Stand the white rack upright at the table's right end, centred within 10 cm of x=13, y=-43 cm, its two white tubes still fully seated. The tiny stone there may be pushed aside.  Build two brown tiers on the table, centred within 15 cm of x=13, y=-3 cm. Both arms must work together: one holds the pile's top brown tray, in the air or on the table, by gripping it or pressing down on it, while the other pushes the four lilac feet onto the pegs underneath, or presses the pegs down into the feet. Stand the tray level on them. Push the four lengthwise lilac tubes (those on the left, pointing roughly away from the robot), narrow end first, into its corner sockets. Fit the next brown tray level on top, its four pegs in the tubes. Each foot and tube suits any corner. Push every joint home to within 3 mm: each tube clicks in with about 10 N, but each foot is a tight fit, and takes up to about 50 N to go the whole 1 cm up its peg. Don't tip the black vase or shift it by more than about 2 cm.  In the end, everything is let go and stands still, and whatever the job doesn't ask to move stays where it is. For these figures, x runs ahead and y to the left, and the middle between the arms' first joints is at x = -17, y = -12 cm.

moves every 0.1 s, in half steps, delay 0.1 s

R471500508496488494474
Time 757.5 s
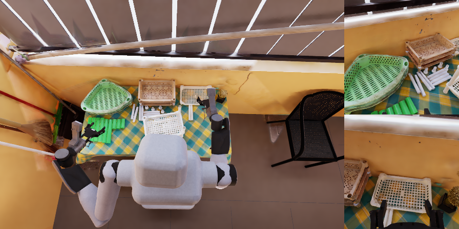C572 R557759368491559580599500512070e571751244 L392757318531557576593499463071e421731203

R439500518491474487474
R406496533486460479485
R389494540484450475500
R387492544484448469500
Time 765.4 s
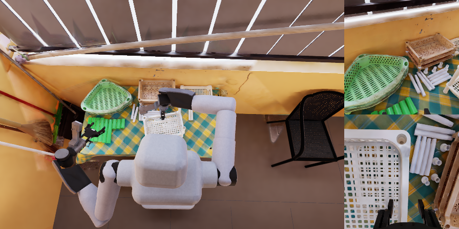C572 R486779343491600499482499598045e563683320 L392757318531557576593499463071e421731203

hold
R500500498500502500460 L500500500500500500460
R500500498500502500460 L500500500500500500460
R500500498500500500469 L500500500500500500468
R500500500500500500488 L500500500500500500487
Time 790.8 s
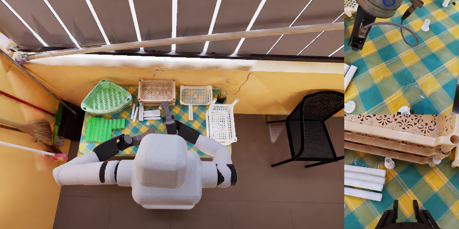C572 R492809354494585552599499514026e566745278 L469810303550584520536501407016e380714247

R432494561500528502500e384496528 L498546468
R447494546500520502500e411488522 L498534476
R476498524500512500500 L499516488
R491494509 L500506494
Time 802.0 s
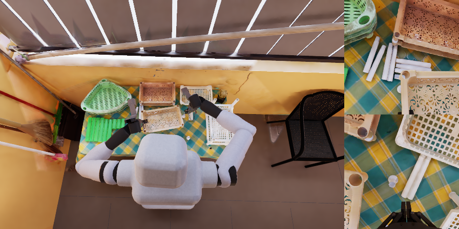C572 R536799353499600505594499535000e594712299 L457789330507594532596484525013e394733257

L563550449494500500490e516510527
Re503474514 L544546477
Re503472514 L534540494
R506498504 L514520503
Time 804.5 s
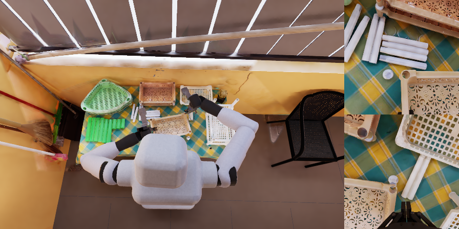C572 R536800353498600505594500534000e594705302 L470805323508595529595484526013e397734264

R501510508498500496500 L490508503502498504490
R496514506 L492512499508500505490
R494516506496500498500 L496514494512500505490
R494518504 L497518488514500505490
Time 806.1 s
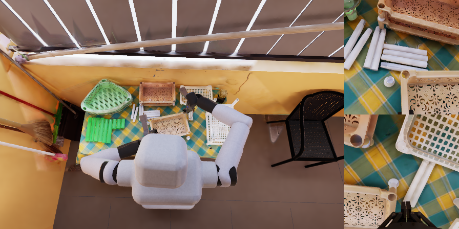C572 R535805356501600500594499534000e587704307 L469810324503586550596484522013e397735260

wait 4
R494502500
R488504499
R486506499
R488508499
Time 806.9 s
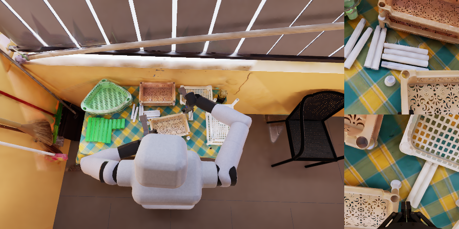C572 R532806356501600501594499534000e586705308 L468811324503587550596484522013e397735260

R486508497
R486508497
R488508497
R488508497
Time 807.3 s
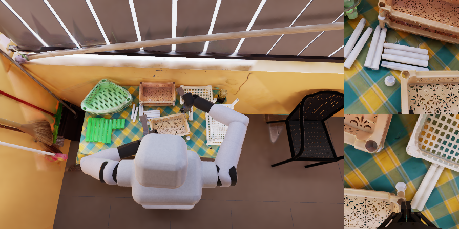C572 R529806355501600501594499534000e584706309 L468811324503587550596484522013e397735260

R490510497
R494514496
R500516498 L500502500
R502518498e492498505 L500506502
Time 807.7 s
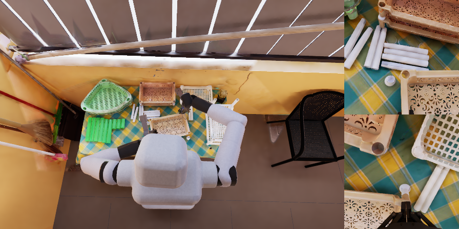C572 R527808355501600501594499534000e582706309 L468811324502587550596484522013e397735259

R504516496e494498504 L500508502502500498490
R507518491498500498500 L500510502e501504486
R509520487 L500508502e503504486
R511524485496500496500 L500508502502500498490
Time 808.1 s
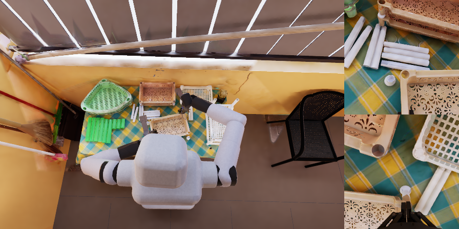C572 R526809356500600501594500534000e581706310 L469813324503586550596484522013e398735258

R513524485 L500506504
R515526483 L500506506
R515526483 L500502506
R515526481 L500498506
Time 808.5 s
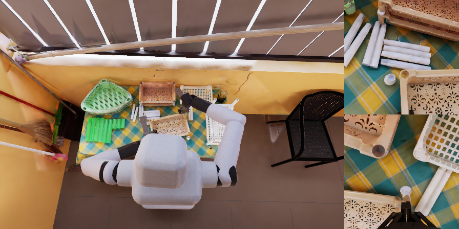C572 R526809356500600500594500535000e581706310 L469815324504586550596483522014e398736257

R517526481 L500496506
R517526481496500496500 L500496506
R517528479496500496500 L500496506
R517528479496500494500 L500496506
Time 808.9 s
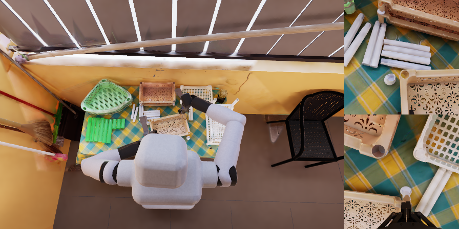C572 R526810356500600501594500535000e581706310 L469815323504586550596483522014e398736257

R517528479496500494500 L500496506
R518528477494500496500 L500496504
R518528477494500496500 L500498504
R518530477496500494500 L500498504
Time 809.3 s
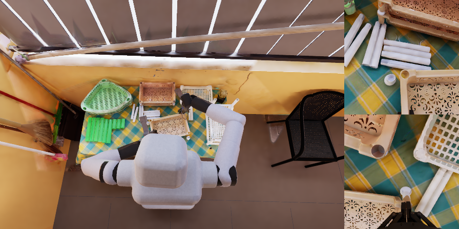C572 R526810356500600500594500535000e580707310 L468815324504586551596483522014e398736257

R518530477496500494500 Le503504490
R518530475494500494500 Le503504488
R518530475494500494500e498502500
R518528475496500494500e500502500
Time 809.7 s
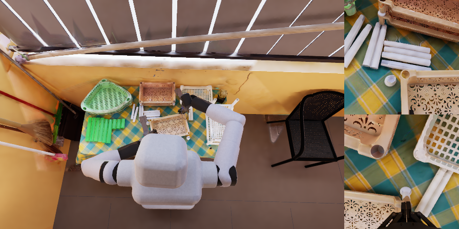C572 R526810356500600500594500535000e580707310 L468815324504586551596483522013e398736256

R500500500500500500500 L500500500
hold
R502500498
hold
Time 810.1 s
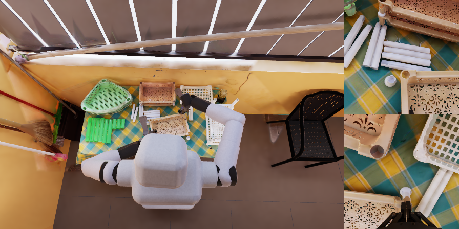C572 R526811356500600500594500534000e580706311 L468815324504586551596483522013e398736256

hold
R506506494
R509512489498500496500
R511514487
R513518485
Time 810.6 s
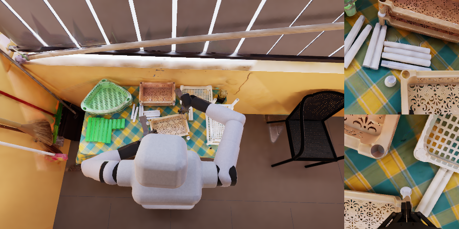C572 R526811355501600500594499534000e580706311 L468814324504586551596483522013e398736256

R513518483496500496500
R515518483496500496500
R515520483496500496500
R515520481
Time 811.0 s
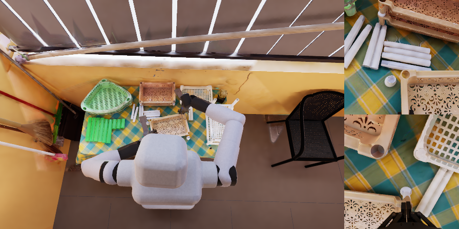C572 R526811356501600500594499534000e580706311 L468815324504586551596483522013e398736256

R515522481496500496500
R515522481496500496500
R515522481496500496500
R517524481496500494500
R517524479496500494500
R517524479496500496500
R517526479
R517526479496500496500
R517526479496500494500
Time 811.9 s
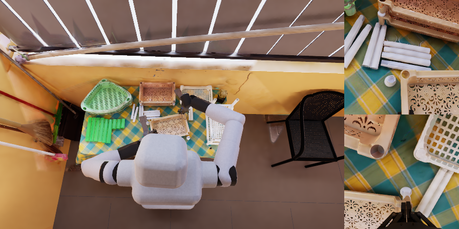C572 R526811356501600500594499535000e580706311 L468815324504586551596483522013e398736256

R517526479496500494500
R517526479496500496500
R517526479496500496500
R517526479496500496500
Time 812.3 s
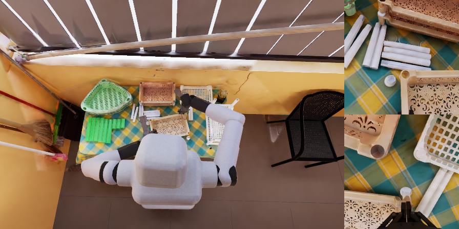C572 R526811356501600500594499535000e580706311 L468815324504586551596483522013e398736256

R517526479496500496500
R500500500500500500500
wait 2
R502504498
R526472500
R548442503
R558442470504512500500 L500484500
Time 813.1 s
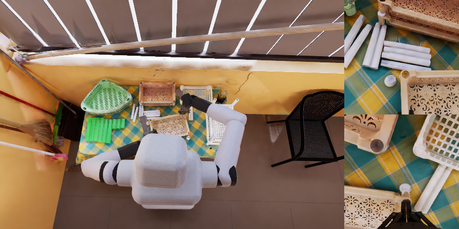C572 R530806355501600499594499535000e585703308 L468815324504586551596483522013e398736256

R551456426506524500500 L500470500
R546472392502524500500 L500460502502500500490
R542476391502524502500e585504424 L502458504504502502490
R536486385502526502500e574512420 L504460504512504503490
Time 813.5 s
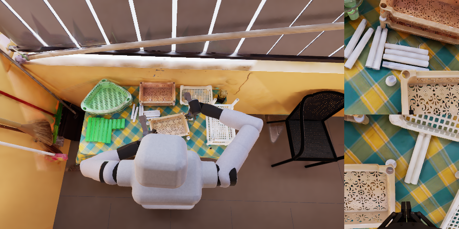C572 R540798338502600503598498518000e601699299 L468808323503586551596484522013e397735255

R527496378500528502500 L504464504520508505490e498502476
R518506382500524500500 L506474494521508507490e500504470
R512512391502522500500 L505478492519506507490
R506512411500516500500 L508476493519508507490
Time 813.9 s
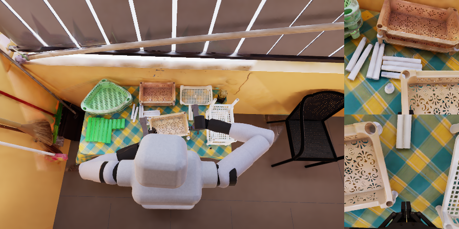C572 R543798318501600505600499500000e611701287 L468802325501578563598486515013e396735252

R505510431498512500500 L508474493519508507490
R504506466500506500500 L504486494510504503490e503502480
R503504486 L504498494e503504484
hold
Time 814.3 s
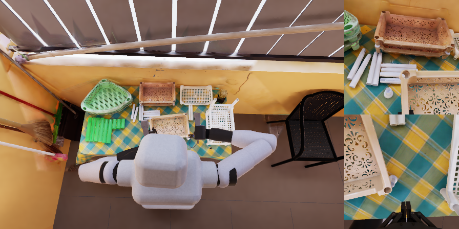C572 R544800307501600505600499494000e613702282 L468798324501571570599489510013e396735250

L504498502
L504496504
L504496502
L502498502
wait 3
L504508496498502498490
L506516494496502496490
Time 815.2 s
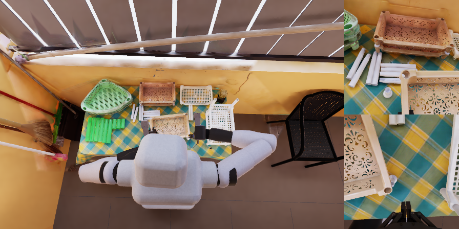C572 R544800307502600505600499493000e613702282 L469798324502571570599488510013e397735249

L500520494
L494522498
L496520498e511508479
L498520498e512510477
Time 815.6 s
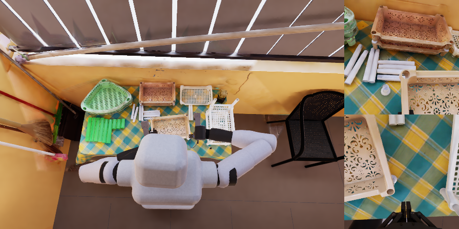C572 R544800307502600505600499493000e613702282 L470801324504572570599487509013e397736248

L496516496
L496510498
L496508496
Re499490508 L495508492
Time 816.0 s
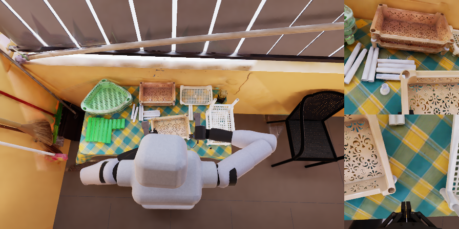C572 R544800307502600505600499493000e613701282 L470803323504572569599486509013e398737246

Re499490508 L495508490
L497508490e507504479
L495510490496500502490e508504477
L495514488492500501490
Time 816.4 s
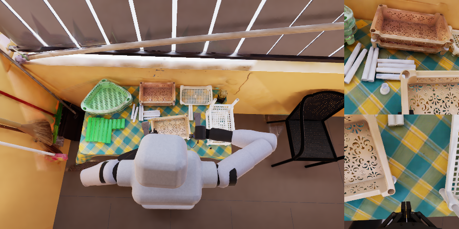C572 R544800307502600505600498493000e613701283 L470803323504572569599486509013e399737244

R498508498496500500500 L495518492488500499490
R498514500 L496520496486498497490
R498518504496500500500 L494518502486498497490
R496520500494500500500 L494522504482498497490
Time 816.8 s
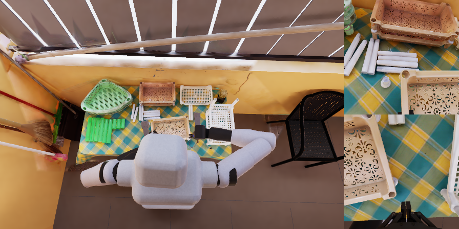C572 R544802307502600504600499493000e612701284 L470806321505578563598485511013e399737244

R496520500494500500500 L494524504482498497490e510506499
R496518500494500500500 L492524505482498497490e510508497
R500512498 L492518501488498499490
R500504498 L492508503
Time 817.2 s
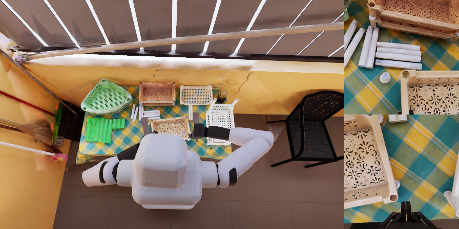C572 R543805308501600500600499493000e611703286 L470810321507585552598483514013e401738244

L492504501
L492504501
L494504500
L494504500
L494504500
L496504500
L496502500
hold
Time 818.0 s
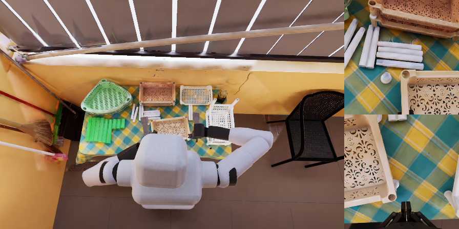C572 R543805307501600499600499493000e610703286 L470811321507585552598484514013e401738245

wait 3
R494502502
R488504505
R486506505
R486508505
R486508505
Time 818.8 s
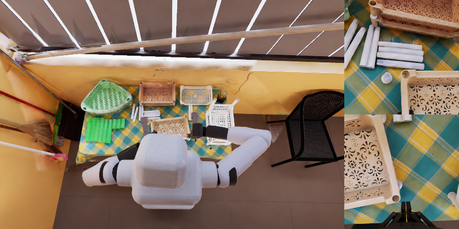C572 R540806308501600499600499493000e609704288 L470811321506585552598484514013e401738245

R486506505
R486506505
R486508503
R490510503
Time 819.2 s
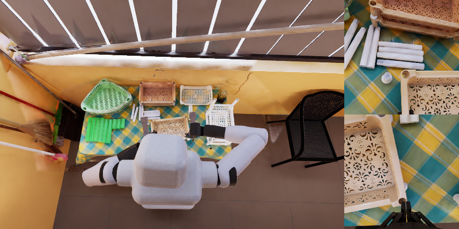C572 R537807309501600499600499493000e606706290 L469811321506585552598484514013e401738244

R494512502
R498512502 L502504500e505502488
R500510500 L502506500500500498490e505502488
R504510498 L502508498
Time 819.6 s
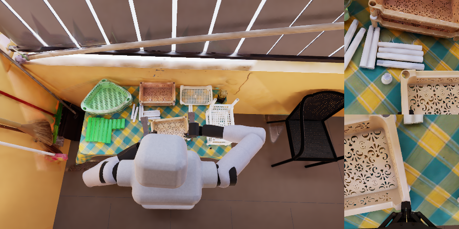C572 R536809309501600499600499493000e605707291 L469811322507585552598484514013e401739244

R504510498 L504508498500500496490
R506508498 L504508498
R508510495 L504508498
R508510495 L504508498
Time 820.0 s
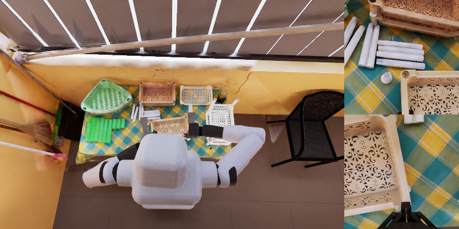C572 R536810309501600500600499493000e605707291 L470813322508585552597483514013e401739243

R510510493 L504510498500500496490
R510510493 L506506500
R511510491498502496500 L506502498
R511512491 L506500498
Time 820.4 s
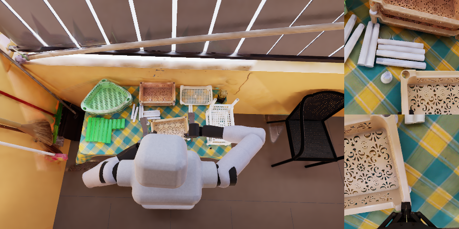C572 R536810309500600500600500493000e605708291 L469814322509585552597482514013e401739243

R513512491e501512490 L506498498
R513512491e503512490 L506498498
R513512489 L506498498
R515512489496500496500 L504498498
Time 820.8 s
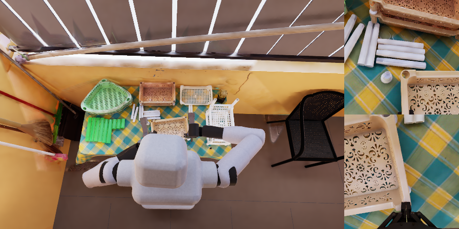C572 R536811309501600500600500493000e605709290 L469814322509585552597482514013e401739243

R515514489496502496500 L504498500
R515514487496502496500 L504498500
R517514487496502496500 L504498500
R517516487496502496500
R517516485496502494500
R517516487496502494500
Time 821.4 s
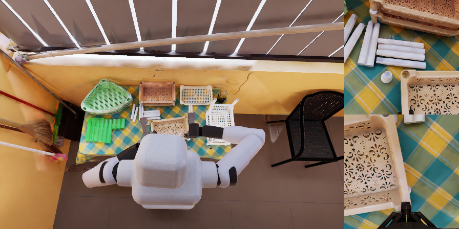C572 R536811309501600500600499493000e605709290 L470814322509585552597481514013e401739243

R517516487496502496500
R517516487
R517516487
R517516487496500496500
